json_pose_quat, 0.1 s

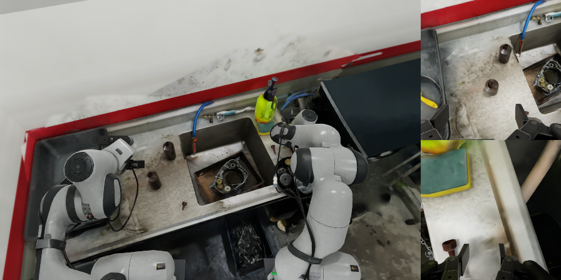R 693 -406 75, 26 0 -97, -2 -100 0, 43. L 349 352 453, 50 1 -87, -1 -100 -2, 89. Camera -93 42 1256, 56 0 -83, -2 -100 -1
{"right": {"position": [0.693, -0.406, 0.075], "rotation": [0.001, -0.991, 0.009, -0.131], "gripper": 0.043}, "left": {"position": [0.349, 0.352, 0.453], "rotation": [0.009, -0.966, 0.006, -0.259], "gripper": 0.089}}

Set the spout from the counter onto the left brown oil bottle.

{"right": {"position": [0.690, -0.395, 0.079], "rotation": [0.003, -0.992, -0.014, -0.128]}}
